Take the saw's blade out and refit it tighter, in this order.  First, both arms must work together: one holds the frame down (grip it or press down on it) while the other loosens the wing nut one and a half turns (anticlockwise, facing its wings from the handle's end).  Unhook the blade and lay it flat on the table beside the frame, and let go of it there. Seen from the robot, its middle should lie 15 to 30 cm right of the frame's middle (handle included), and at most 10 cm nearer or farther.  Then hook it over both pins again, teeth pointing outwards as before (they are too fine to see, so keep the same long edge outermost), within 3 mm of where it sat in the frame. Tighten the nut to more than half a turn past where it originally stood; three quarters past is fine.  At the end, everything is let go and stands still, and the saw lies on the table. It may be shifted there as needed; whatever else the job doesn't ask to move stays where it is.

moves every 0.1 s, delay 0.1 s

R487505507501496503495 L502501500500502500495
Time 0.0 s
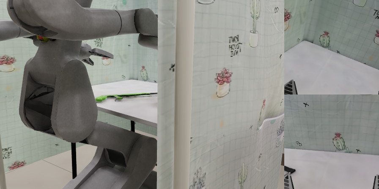C512 R554528512555536575580500441119e442487393 L453530589557536574582471451119e366487450

R474509513502492506495 L505503499501504501495
R467512516502490508500 L507503498501505501500e476502517
R480509508501494505500 L505502498500504501500e473498518
R480510507500494505495 L506502498501504501495
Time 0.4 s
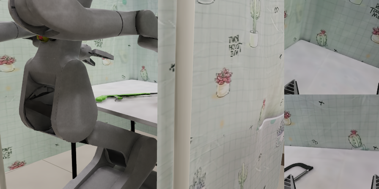C512 R546529517546537581585507448114e443487392 L454531589559537572580471448114e362488453

R472512512501491507495 L506503498501505501495
R466515514501490509500 L506503499501505501500e482501517
R480510509500494505500 L506501499501504500500e483499515
R479509509501494505495 L505502499501504501495
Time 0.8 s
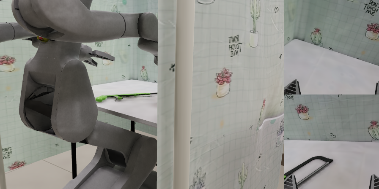C512 R536534521533539586589516458108e445488391 L456532588563537568577473442109e355488459

R471511513501491508495 L505502499501505501495
R466513515501490509500e516512495 L507503498501505500500
R479508509501494505500e513507495 L505503498500503500500
R478509508500493505495 L505502499500504501495e491501511
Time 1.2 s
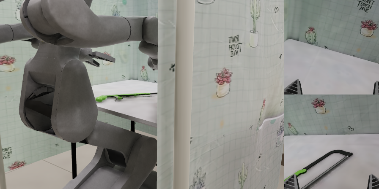C512 R526537526520540589591525468103e449492390 L458533588566537565574475438105e352489463

R470509512501491507495 L506502498501505501495e489501514
R465511514501490508500 L507503498501506501500
R478507509500494505500 L504502499501503500500
R478507509500493505495 L505502499501503500495
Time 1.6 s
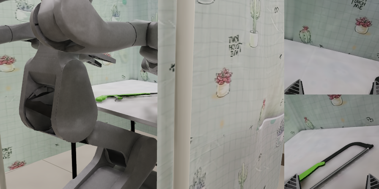C512 R515540530507540592592533478098e453495390 L460534587570537562571476434100e349489467

R469508512500491508495 L506503498501505501495
R464510514500490509500 L506503499501506501500
R464509513500490508495 L507503498500506501495
R464509513500489508495 L507504498501506501495
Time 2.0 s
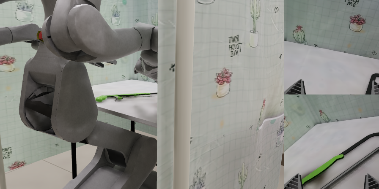C512 R504543535493539592590542489092e458501391 L461535587573537558567478429094e347491470

R466509512499490507500 L507503498501505501500
R467508511499490507495 L506503499501505501495e491501516
R465507511500489507495 L507503499501506501495e490501518
R469507510500490506500 L507503498501506501500
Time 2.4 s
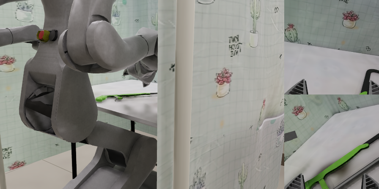C512 R492546539479538590587550499085e463507394 L464536586576537553563479425088e345491475

R469507509499489506495 L507502498501506501495
R465507509499487507495 L507503498501506501495
R472506508499490505500 L506504499501505501500
R473506507499489505495 L507504499501506501495
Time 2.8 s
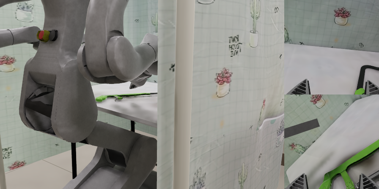C512 R478548543460535585580558513077e472515401 L466538585580538547556482420081e343492481

R466506507499486506495 L508504498501507502495
R478505505499490504500 L505503499501505501500
R479504504499488503495 L506503498501505501495
R470504503498484504495 L507504499501507501495
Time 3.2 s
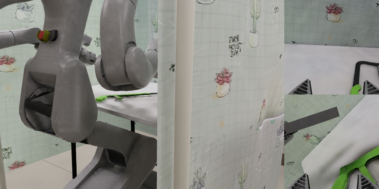C512 R467550546446533577573564525071e480521408 L469539585582539542551483415075e341494487

R472505503497481502492 L509503499502508501493
R476504503497480501495e551516540 L509505498501508502495
R481503501498480499493 L509504498502508502493
R486504499498480497495 L508504499502508502495
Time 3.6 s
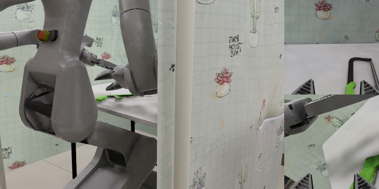C512 R454552547426532559561568540060e495526421 L472541584585540534542486410066e340495494

R490502498498480496492 L508504499502508502493
R493501498499480494495 L509504499502508502495
R499500497500481492493 L508505500502508502492
R503500497500482491495e549486544 L508505499502508501495
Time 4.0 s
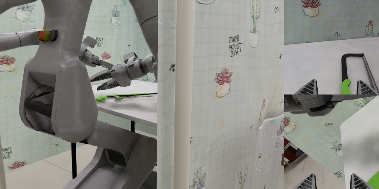C512 R447552544414536535550566556050e513527438 L475543583588541525532489406056e340495502

R506499498501483489492e547481542 L509505499502508501493
R510498499503484488495 L509504499502508502495
R511496498504484488492 L509504500502508502492
R513497498505485487495 L508504499502508502495
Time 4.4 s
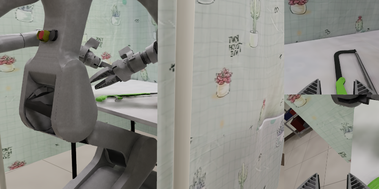C512 R446552542413546516544560567041e528522452 L478545582589542517523490403048e340496510

R514496500507486487492 L508504499502508502493
R515495500508486487495e532470528 L509504499502508501495
R515495500510487487493e532468525 L508504500502508501493
R517493505512488487496 L508504501502508502495
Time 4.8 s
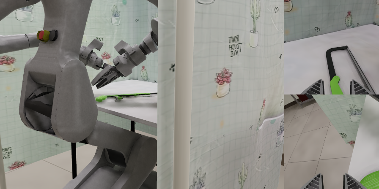C512 R449552538420559501537549579030e539513464 L481547581589544508513492401038e341496518

R515494504511488487500 L508504500502508502492
R513495504511487487500 L508503500503508502495
R512495505512487487500e519468521 L508503501503507502493
R512496506512487487500e519466520 L508503501502508501495
